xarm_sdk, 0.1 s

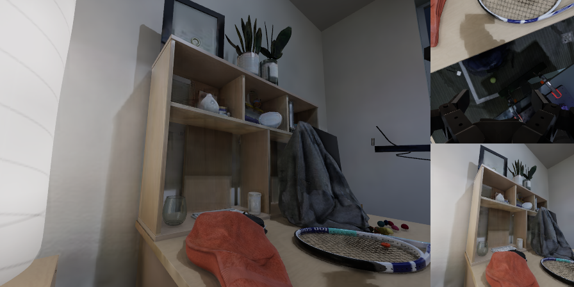R 361 -16 348, 10 0 -100, -63 -78 -6, 85. Camera 581 506 239, 60 -79 15, -80 -60 3
arm.set_servo_cartesian([361.2, -15.7, 347.7, -176.5, -4.5, -39.2])
arm.set_gripper_position(849)

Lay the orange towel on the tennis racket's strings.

arm.set_servo_cartesian([374.9, -21.5, 348.8, -175.2, -6.9, -37.0])
